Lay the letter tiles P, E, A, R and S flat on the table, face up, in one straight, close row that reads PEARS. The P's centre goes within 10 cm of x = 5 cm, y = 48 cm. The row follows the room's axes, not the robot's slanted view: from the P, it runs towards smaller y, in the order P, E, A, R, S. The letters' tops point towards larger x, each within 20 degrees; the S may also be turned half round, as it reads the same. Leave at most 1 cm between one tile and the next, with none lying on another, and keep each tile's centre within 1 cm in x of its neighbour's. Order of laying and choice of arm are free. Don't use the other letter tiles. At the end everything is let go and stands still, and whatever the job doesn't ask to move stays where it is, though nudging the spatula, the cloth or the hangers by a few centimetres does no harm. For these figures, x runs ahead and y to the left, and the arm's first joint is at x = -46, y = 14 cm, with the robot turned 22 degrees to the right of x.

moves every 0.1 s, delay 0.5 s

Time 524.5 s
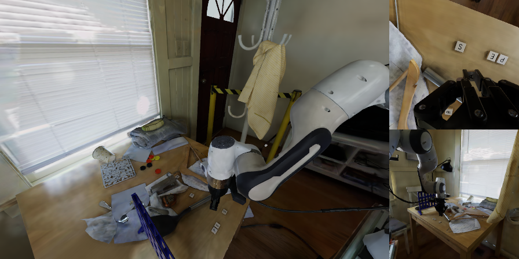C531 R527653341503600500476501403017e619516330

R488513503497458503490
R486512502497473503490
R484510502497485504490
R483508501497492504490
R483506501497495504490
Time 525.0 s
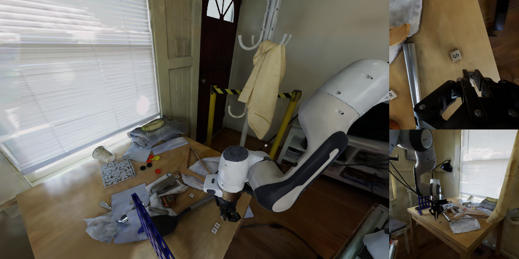C531 R535656334504600502562500422017e622514332

R483504501497497504490
R483504501498498504490
R483502502498498504490
R483501503498498503490
R483500504498499503490
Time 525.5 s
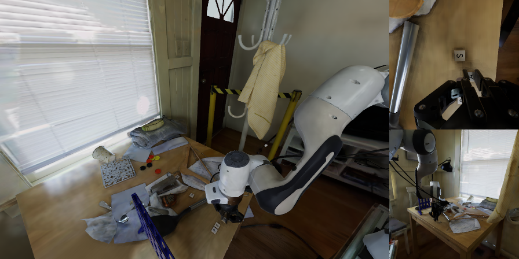C531 R536660333504600502577498437017e621517335

R483499504498499503490
R483499504498499503490
R483499504498499503490
R484499504498499503490
R488500503498499502490
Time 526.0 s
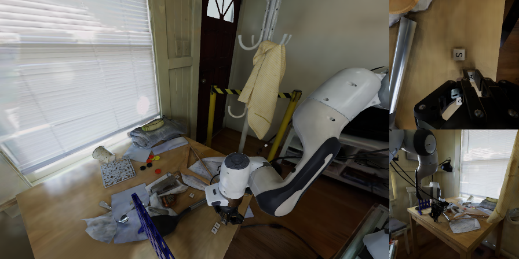C531 R536662332503600501578498437017e621517335

R493501501
R497501500
hold
R501500498
R501499498
R501499499
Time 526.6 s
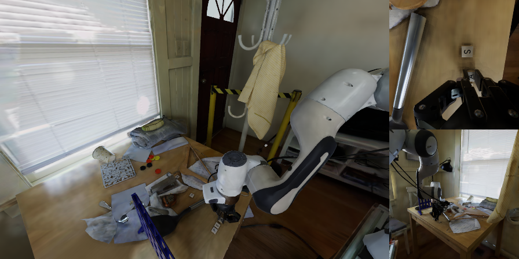C531 R532661334501600500579500438017e620519336

R502499500
R502499500
R502499500
R502499500
R502499500
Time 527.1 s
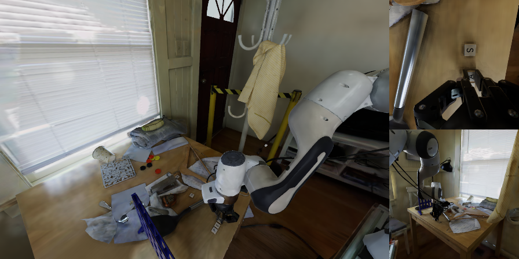C531 R531662333501600499579499439017e620520337

R502499500
R502499500500500500514
R502499500500500500513
R502499500500500500513
R502499500500500500506
R502499500
R502499500
R502499500
R501499501
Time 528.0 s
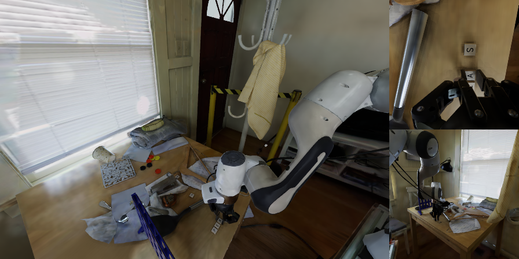C531 R531662333500600499579499439028e620520337

R501498501
R501498501
R501498501
R500485501
R500472501
R492466508501507500500
R487465514501514499500
R474474526500529498500
R461483536500541498500
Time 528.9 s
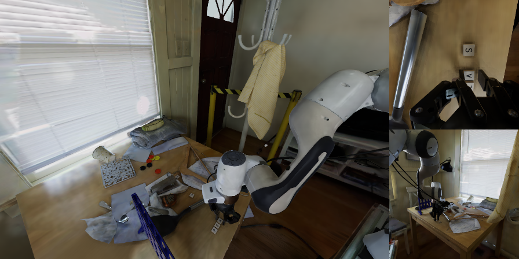C531 R532661333500600499579499438031e620519337

R450494544500551498500
R443503546500556498500
R438511544499559497500
R436516543498560497500
R442529537498559497500
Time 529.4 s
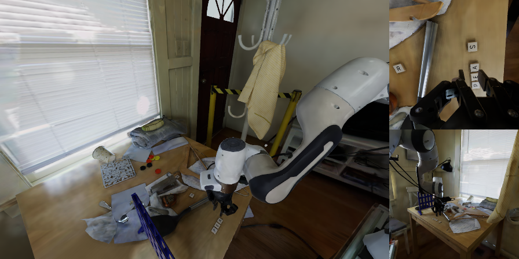C531 R527650338498600500568501426031e623515334

R450541532499557497500
R466547519499547497500
R478547510499538497500
R487536503499525497500
R491524501500515497500
